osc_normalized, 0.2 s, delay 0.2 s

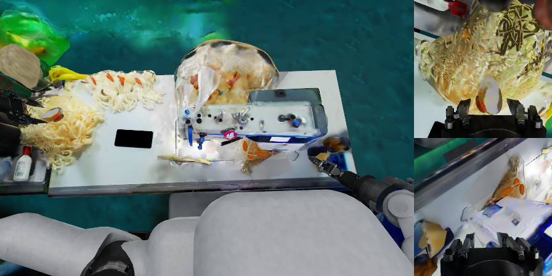R 253 -347 125, 58 36 -73, 27 76 59, 38. L 459 614 130, 11 -32 -94, 94 34 0, 64. Camera 106 29 945, 28 -1 -96, -4 -100 0

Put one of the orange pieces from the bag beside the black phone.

[0.003, 0.033, -0.017, -0.045, -0.033, 0.055, 0.15, -0.039, 0.008, 0.068, 0.000, 0.000, 0.000, -0.46]
